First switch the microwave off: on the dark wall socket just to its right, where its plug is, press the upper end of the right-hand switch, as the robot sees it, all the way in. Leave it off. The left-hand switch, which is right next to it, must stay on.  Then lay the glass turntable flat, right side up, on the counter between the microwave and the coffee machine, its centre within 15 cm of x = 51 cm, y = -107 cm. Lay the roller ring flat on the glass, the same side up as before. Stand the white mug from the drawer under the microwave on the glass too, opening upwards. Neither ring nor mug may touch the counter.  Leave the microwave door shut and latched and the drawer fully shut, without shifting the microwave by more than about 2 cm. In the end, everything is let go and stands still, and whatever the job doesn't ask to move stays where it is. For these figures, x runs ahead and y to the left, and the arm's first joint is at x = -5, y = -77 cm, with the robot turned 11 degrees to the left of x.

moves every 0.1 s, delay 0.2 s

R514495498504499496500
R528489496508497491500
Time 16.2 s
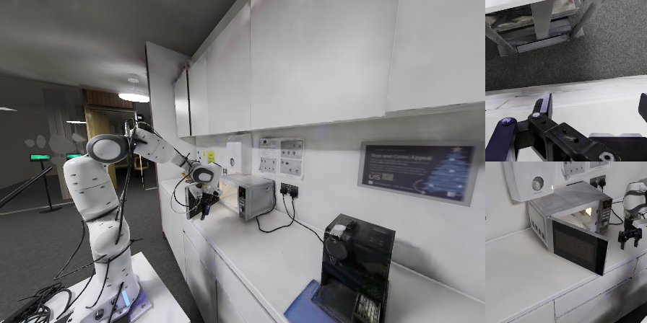C508 R428615456466594493444486582087e367505389

R536486494510496489500
R543481490512496487492
R545479489513495486492
R542480489512495486494
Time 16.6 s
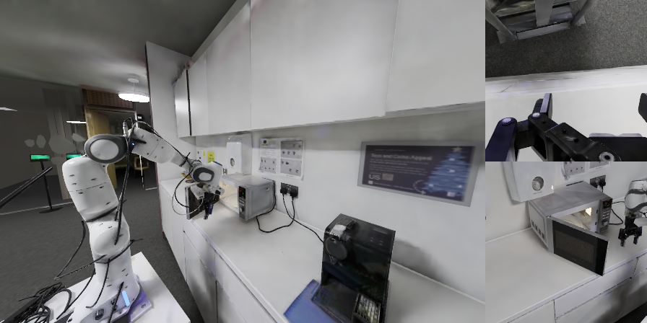C508 R435614456472596498442485580086e367505388

R542481488512495485500
R542482488512494485500
R538484488512494486500
R538484488512494486493
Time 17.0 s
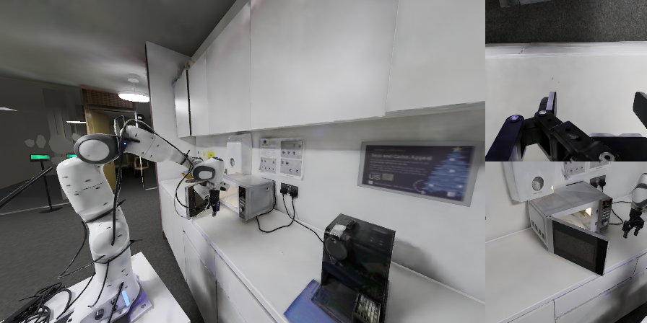C508 R449608455484598509437483576079e365504384

R539484489513495485493
R536484491513495486495
R536484492514495487500
R537483492515495487500
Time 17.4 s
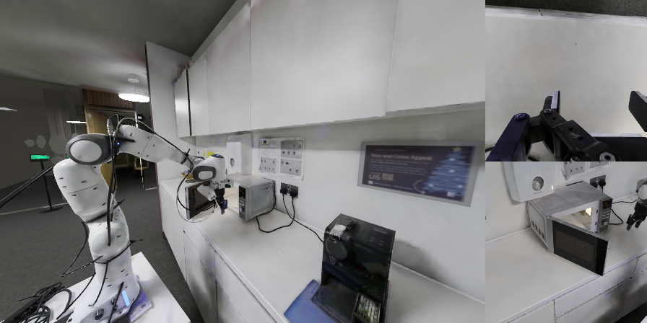C508 R460604452496598518431485571072e364504382

R535484493514495487500
R537483493514495487493
R538482495514495486493
R536484496513495487495
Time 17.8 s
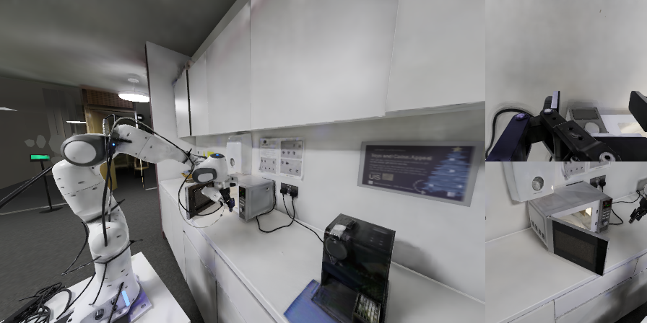C508 R474598449510594531426486566072e364504380

R539484499514495486496
R543484501514495486500
R543485503513496486500
R547485504512497486500
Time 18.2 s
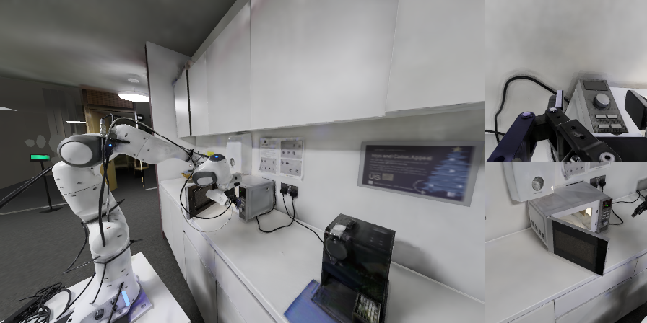C508 R485593447520587544421487560063e365505379

R550484506512497485500
R548485507511497486500
R550486509511497486491
R552486511511498485491
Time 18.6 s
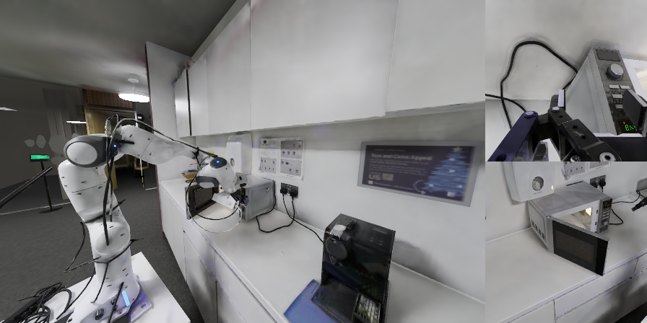C508 R496589448529577557418489556061e370505381

R551486512511498485494
R552487516511499485500
R552487519511499486500
R551487522511498486500
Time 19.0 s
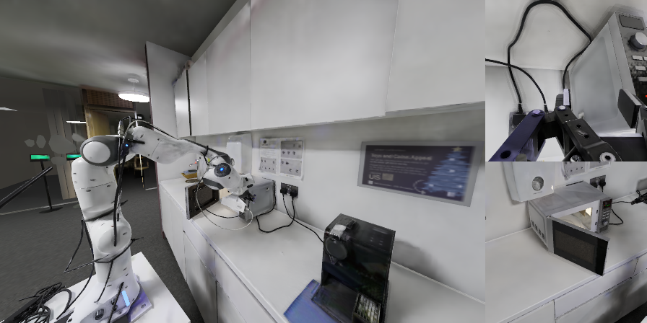C508 R509585450538565566416493554052e376506387

R551488525511499487500
R551489527511499487500
R551490528512500487500
R539493520508500490500
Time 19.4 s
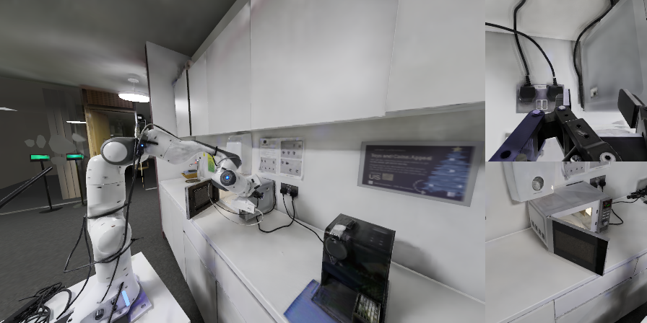C508 R522581456546551573416497554052e384509396

R537495523508500491500
R536494528509501491500
R539492534511501490500
R531495527508501492500
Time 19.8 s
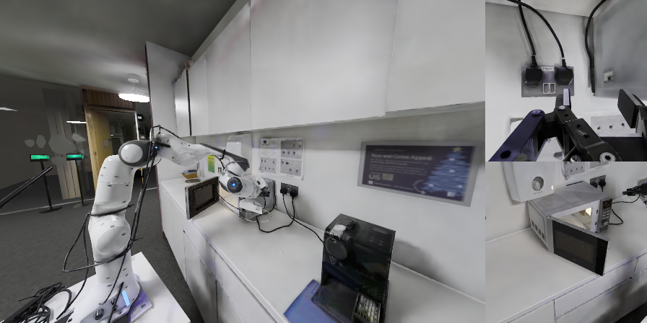C508 R532580462551540576417499556052e391513404

R532497528508501492500
R534496531509502492500
R537493535510502491500
R530496527507502493500
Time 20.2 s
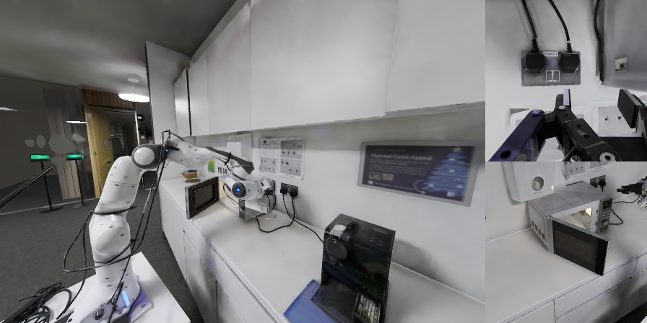C508 R540579471555530578418500558052e397518410

R531497529508502493500
R533496531509502492500
R535494533510503491500
R530496527508502492500
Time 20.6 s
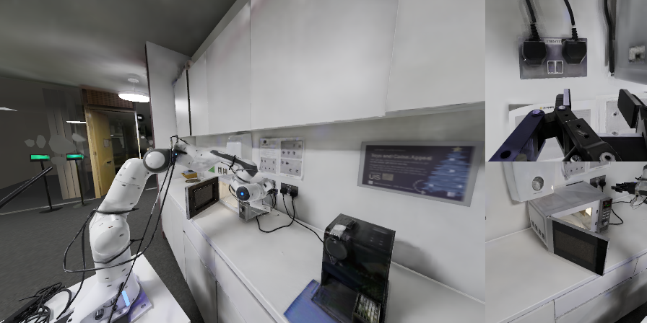C508 R548578479559521578420500560052e403523416

R528497525507501493500
R525496521506501494500
R523494519506501494500
R521494517505501494500
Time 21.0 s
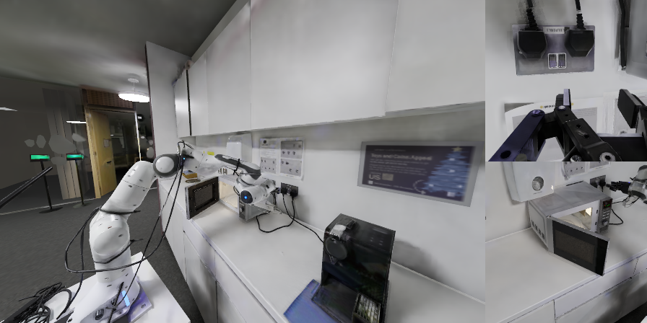C508 R555578488561512578421499562052e408530420

R518495514505501494500
R516496511504501495500
R514496510504501496500
R513496509503501496500
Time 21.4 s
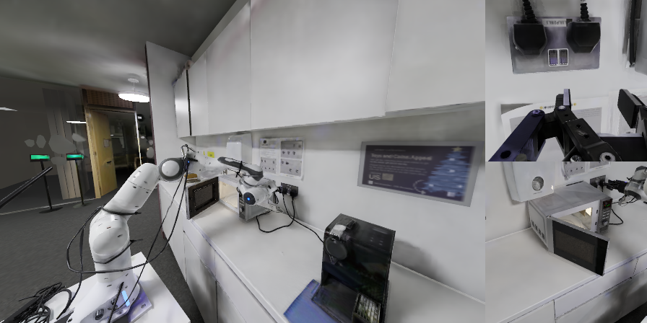C508 R559577492562507578422499563052e411535423

R512496508503501496500
R512496508503502496500
R510497506503502496500
R508498503502501497500
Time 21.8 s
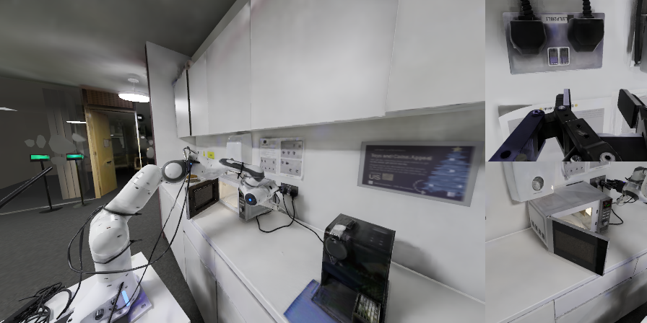C508 R561577495563504578422499563052e413538424

R506498501501501498500
R506497500
R505496500
R504497500
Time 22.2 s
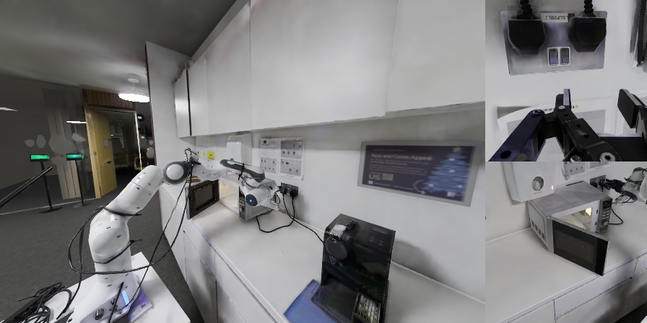C508 R562577496563502578422499563052e414539424

R504499500
R503500499
hold
hold
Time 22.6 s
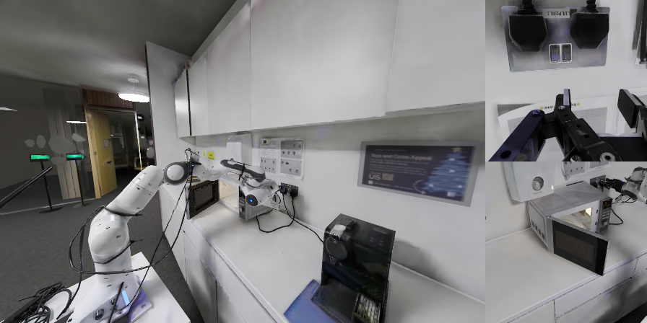C508 R563576496563501577423499563052e415540424

hold
hold
hold
hold
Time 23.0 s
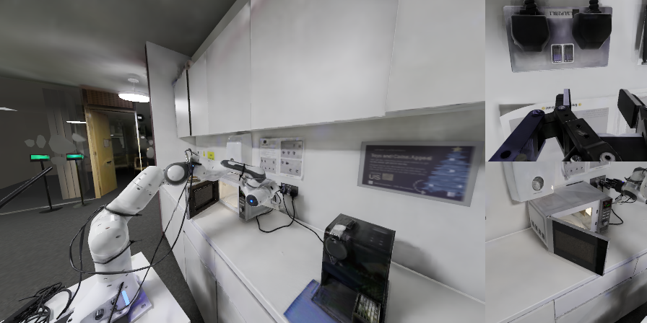C508 R564576496564501577423500564052e416540424

R503502504
R508505508
R512507512
R515509514
R517510515
R518510515
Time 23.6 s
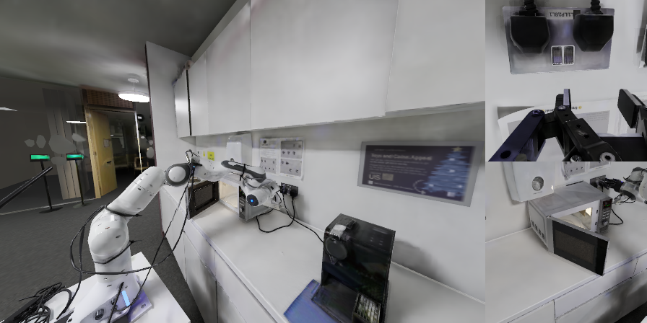C508 R565577498564501577423501564052e417543425

R519509515
R518507514
R514505512
R512503510
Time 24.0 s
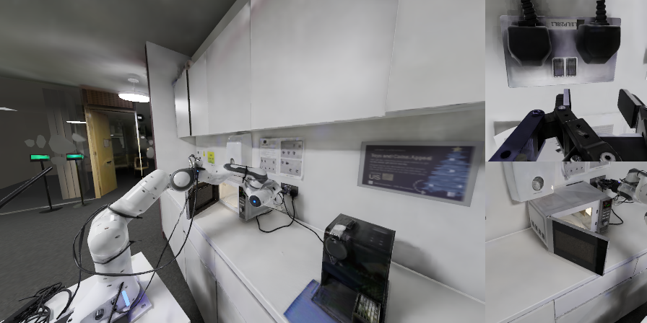C508 R569580501564501577423502564052e420549426

R511502510
R508500507
R508500508
R508500508
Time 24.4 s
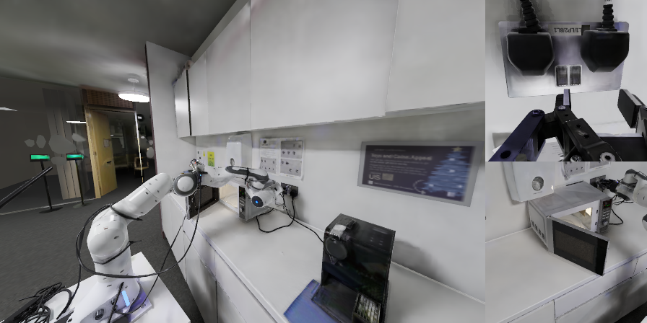C508 R572581503565501576424501565052e423555427

R506500507
R506501508
R506502509
R505502508
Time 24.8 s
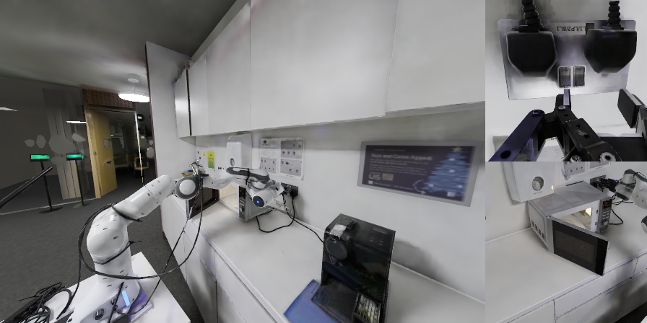C508 R575581505565500576424501565052e425560427

R503502507
R501502506
R500502505
R499502504
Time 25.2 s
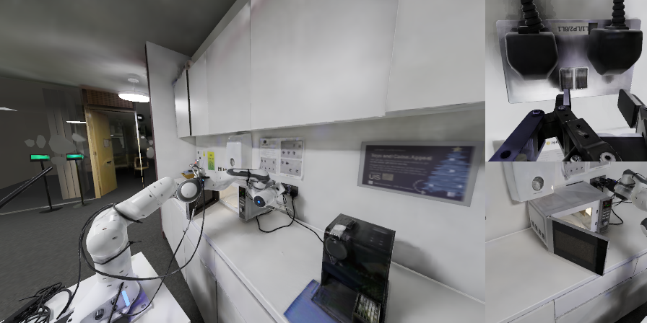C508 R576581506565499576424500565052e427563427

R499502503
R499502502
hold
hold
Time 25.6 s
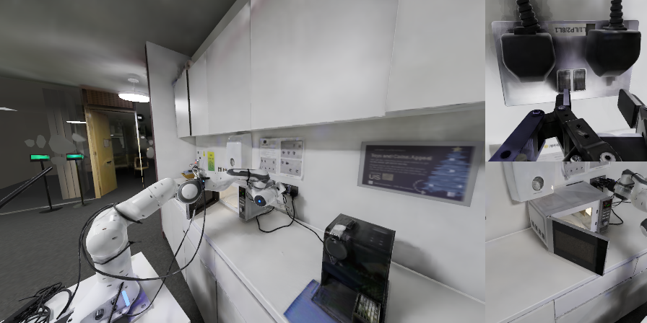C508 R576581507564500577423500564052e427564427

hold
hold
R500500501
R500500502
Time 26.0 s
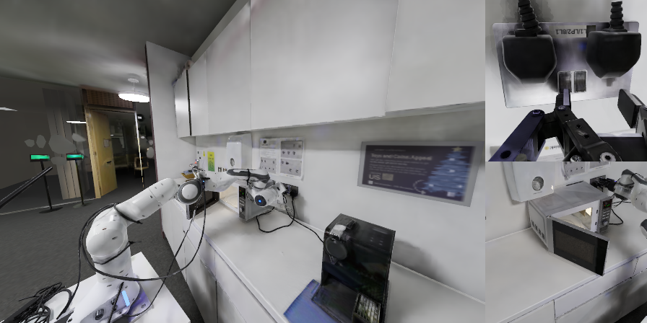C508 R576581507564501577423500564052e427565426

R501500502
R502500502
R502500502
R503500502
R503500501
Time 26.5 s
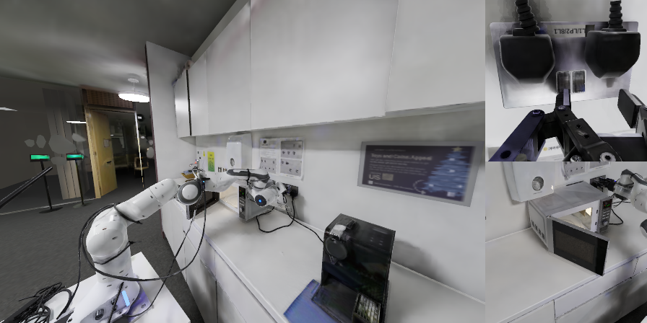C508 R576581507564501577423500564052e427566427

R503500500
R502500499
R502500498
R502499497
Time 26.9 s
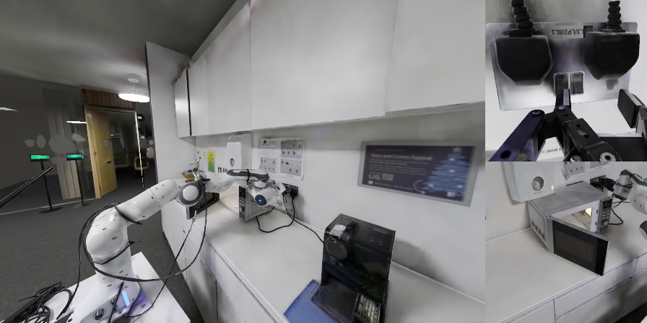C508 R576581508563501577423500563052e428567427

R502499497
R502499497
R502499498
hold
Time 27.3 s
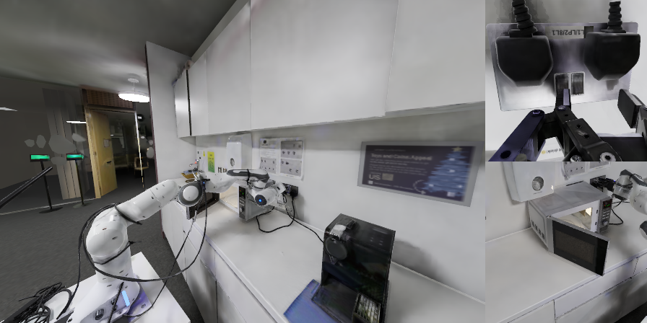C508 R577581508564501577423500564052e428568427

hold
hold
hold
hold
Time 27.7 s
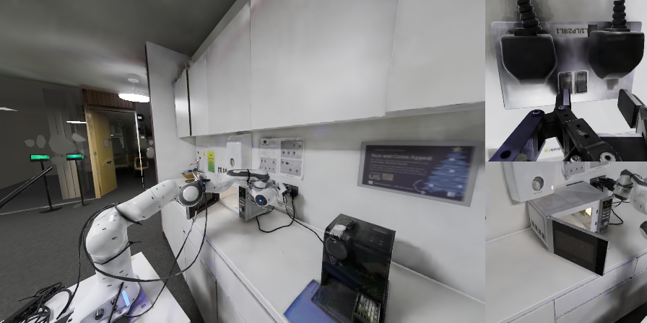C508 R577581507564501577423500564052e428568426

hold
hold
hold
R500500500
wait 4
R501500501
hold
hold
hold
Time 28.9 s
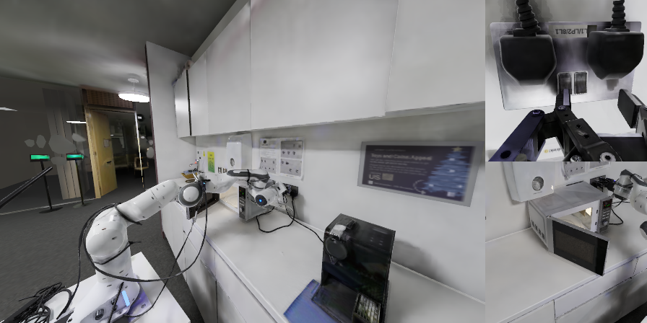C508 R577581508564501577423500564052e428568426

hold
hold
hold
hold
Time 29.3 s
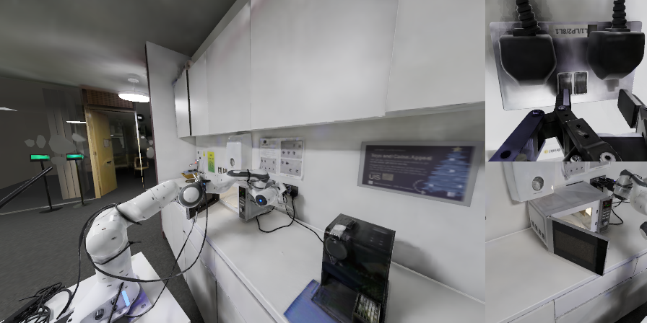C508 R577581508564501577423500564052e429569426

hold
hold
hold
hold
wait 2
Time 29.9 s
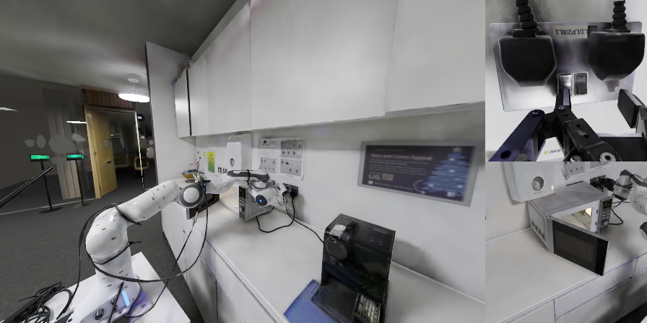C508 R577581508564501577423500564052e429569426

hold
R491499492
R488499490
R477499481
R464497476
R464495479
R456495476500498499500
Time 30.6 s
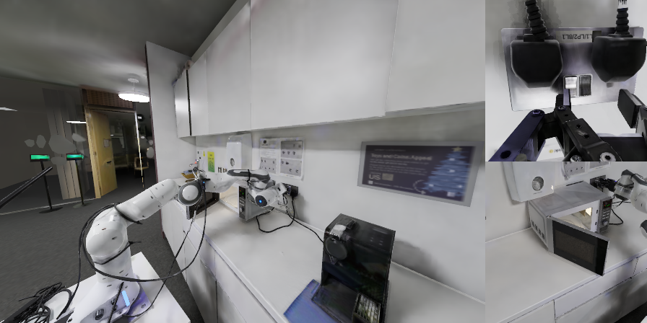C508 R577583505564502577423500564052e427565426

R449495473499497499500
R444497469497496499500
R450497473498496499500
R447496471494493500493
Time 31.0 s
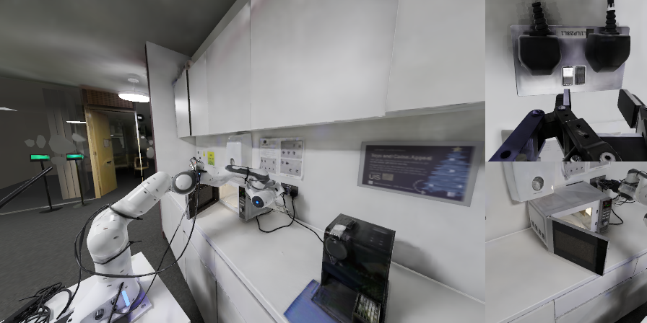C508 R572582500564503577423502564052e422552426

R444497470489490500493
R446497470488489499494
R444495467486487499494
R442495465484486500500
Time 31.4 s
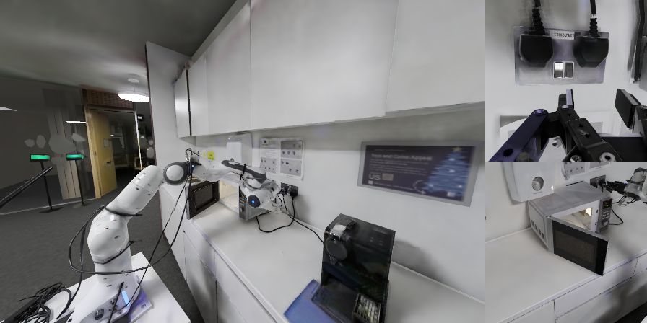C508 R561582492559510580419507559047e415538422

R451496474488489501500
R449495475488488502495
R445497477486486502495
R438499478483484502492
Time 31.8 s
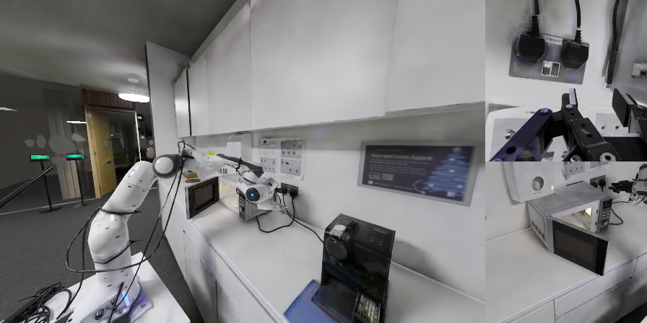C508 R552581483551524583414518548041e409529417

R434497479483483502500
R444496486489487502500
R442496491490487502500
R438499493488486502500
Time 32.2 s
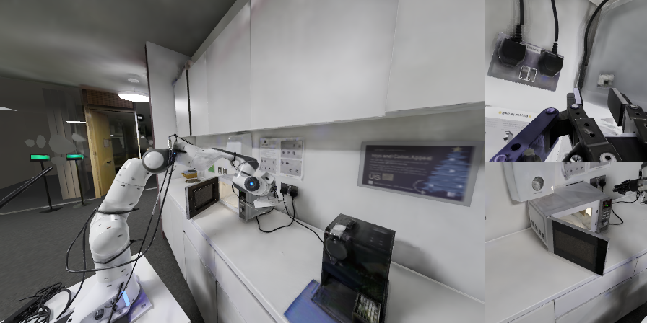C508 R542581478541540582409525533032e403522413

R444501495490487503500
R441498498490487503500
R438498500490486503500
R440499501491487503500
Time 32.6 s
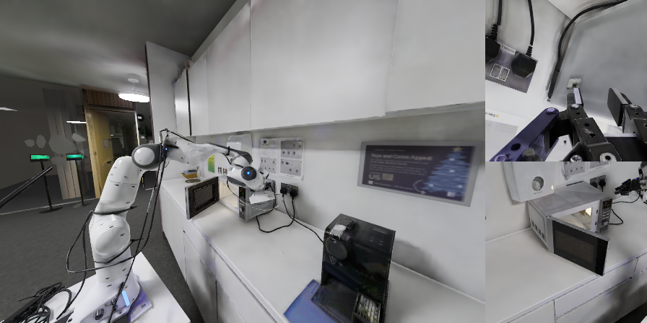C508 R529580476531553579406530517032e396517409

R437499504491487503500
R434500506490487503500
R434501506490487503500
R433500508490487503500
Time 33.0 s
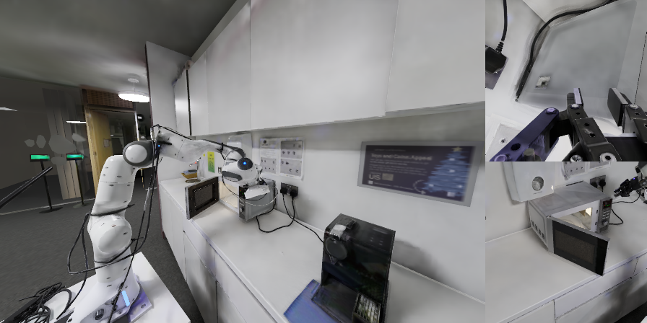C508 R517579478522564574405531501032e390513405

R433501509490487503500
R433501510490487503500
R440503512494489505500
R440503512493490504500
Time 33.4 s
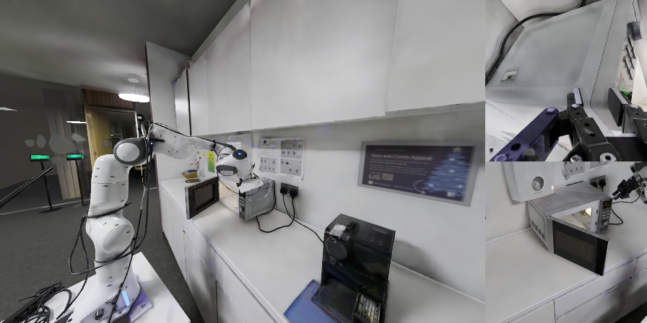C508 R506578480516573566406532488032e385510402

R440504508492489504500
R434506510490488504500
R442506507493490505500
R442506507492490504500
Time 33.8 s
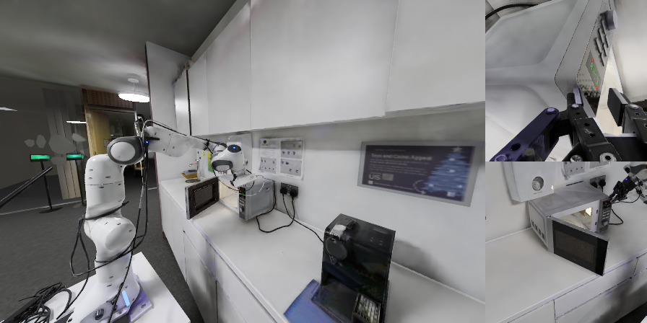C508 R493577485510580559408530475032e380508398

R441507505491490504500
R437507506489489503500
R445506504492491503500
R444506504491491503500
